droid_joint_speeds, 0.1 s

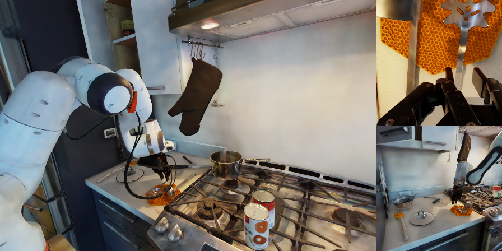R joints -35 35 44 -122 -51 153 33, 597 114 61, 19 5 -98, -20 98 1, 31. Camera -9 -575 573, 75 61 -25, 61 -79 -9

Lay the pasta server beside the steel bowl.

[0.06, 0.08, -0.07, 0.05, -0.07, 0.02, 0.05, 0.64]
